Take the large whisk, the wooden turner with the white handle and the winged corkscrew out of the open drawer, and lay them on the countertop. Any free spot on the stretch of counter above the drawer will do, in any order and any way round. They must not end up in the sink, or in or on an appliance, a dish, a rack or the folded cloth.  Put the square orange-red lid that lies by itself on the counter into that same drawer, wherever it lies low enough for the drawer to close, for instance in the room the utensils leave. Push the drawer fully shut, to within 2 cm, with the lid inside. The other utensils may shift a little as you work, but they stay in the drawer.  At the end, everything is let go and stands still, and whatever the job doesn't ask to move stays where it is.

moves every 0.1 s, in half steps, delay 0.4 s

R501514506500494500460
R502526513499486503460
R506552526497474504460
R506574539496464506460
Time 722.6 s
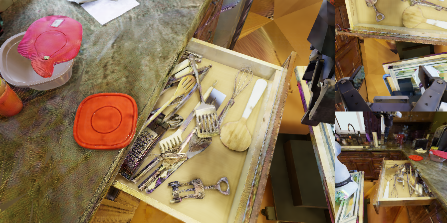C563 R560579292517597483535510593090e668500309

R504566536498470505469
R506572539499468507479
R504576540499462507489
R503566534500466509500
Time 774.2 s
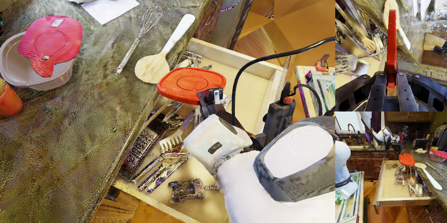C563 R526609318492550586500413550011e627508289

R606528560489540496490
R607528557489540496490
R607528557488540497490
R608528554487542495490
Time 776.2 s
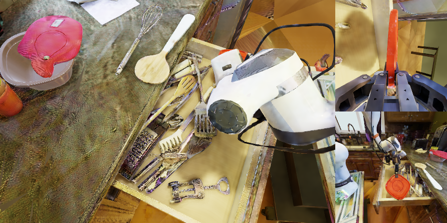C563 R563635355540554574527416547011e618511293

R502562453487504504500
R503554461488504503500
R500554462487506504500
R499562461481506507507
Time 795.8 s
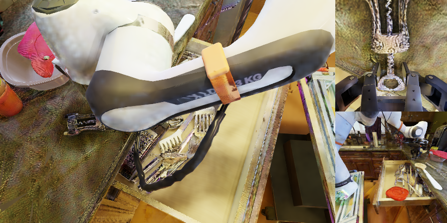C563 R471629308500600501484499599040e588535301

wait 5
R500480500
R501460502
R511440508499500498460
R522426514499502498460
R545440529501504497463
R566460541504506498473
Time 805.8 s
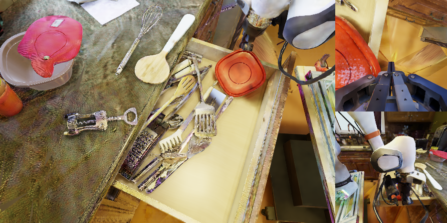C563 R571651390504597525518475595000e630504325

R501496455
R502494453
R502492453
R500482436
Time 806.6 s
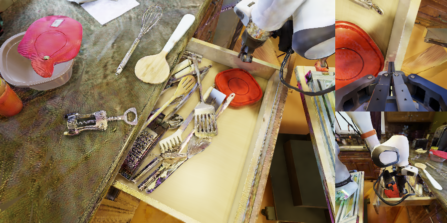C563 R568650377503597524518475595000e635503323

R499472416495508504500
R500472413494510505500
R500472407492512506500
R501478424493510503500
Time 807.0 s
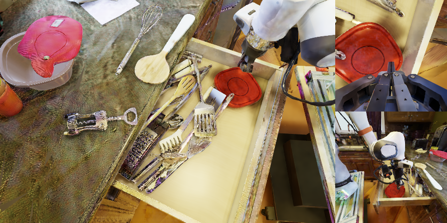C563 R565647364502597523519477596000e641501322

R500478422493512503500
R500478418493512503500
R498478408491512504500
R501482424494510501500
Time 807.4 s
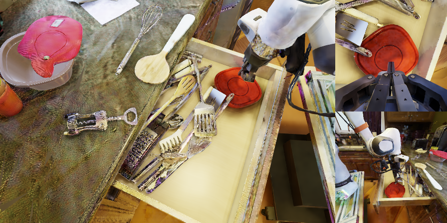C563 R563643351497598519523482596000e648500322

R503482428494510501500
R503484437494512501500
R504486438494512501500
R504488445496510500500
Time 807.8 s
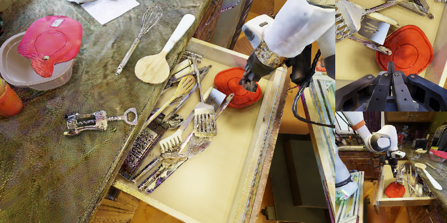C563 R560640340493599515527487596000e653500322

R505490451496508500500
R509492463497508499500
R509494469498508496500
R509496473498506496500
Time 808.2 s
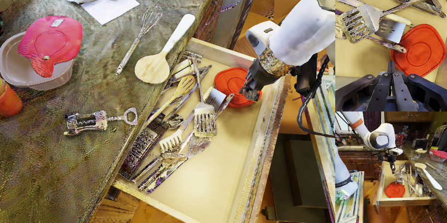C563 R559638333491599512530491595000e655500321

R509496473498506496500
R509498473498506496500
R509498473498506496500
R509498473498506496500
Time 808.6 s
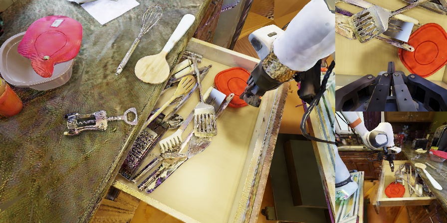C563 R558637328489599511531493595000e657500321

R510498480498506496500
R511500486500506496500
R511500490500506496500
R512502492500504496500
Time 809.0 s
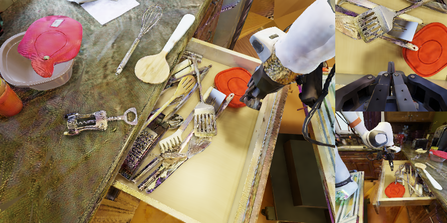C563 R558636325488599510532494595000e657500321

R512502492500504496500
R512502492500504496500
R510502493500504496500
R506500495
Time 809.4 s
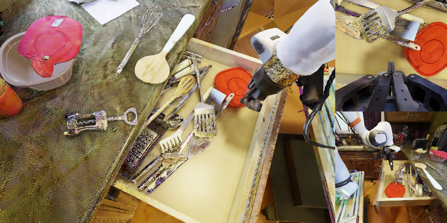C563 R558636325488599510532495594000e658500321

R503500496
hold
hold
hold
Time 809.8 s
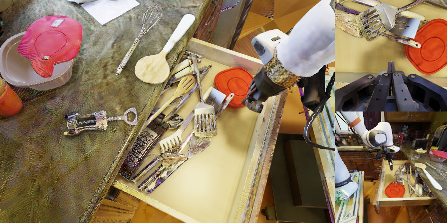C563 R559636324490599510534494594000e658500321

hold
R498498483501500502500
R498496463503502505500
R496494436504504509500
R497494415504504513500
R498494412504502513500
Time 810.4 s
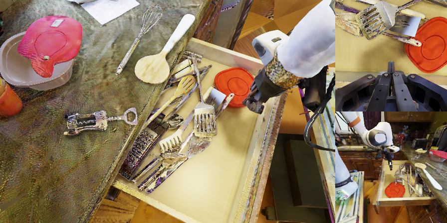C563 R559636323490599510534494594000e658500321

R498494412505502515500
R494494414504502518500
R492494410505502520500
R493498435503500516500
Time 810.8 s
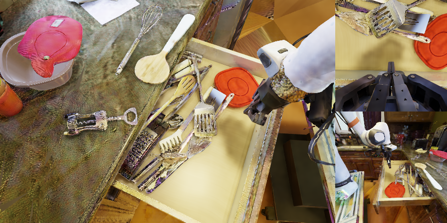C563 R559635310487598512538494592000e659500319

R492500433503500516500
R489500427503500516500
R488500415504502518500
R488502433502500514500
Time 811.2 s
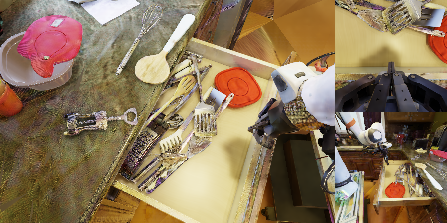C563 R559634298481597515540494591000e660500316

R483502428502500514500
R478504422502500514500
R475504408502500514500
R478508426501498511500
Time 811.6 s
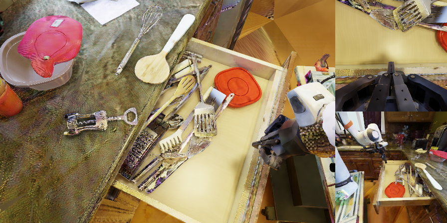C563 R560633288476595518543494590000e660500313

R478510422503500510500
R479510419503500512500
R479508406506502513500
R482510426504500509500
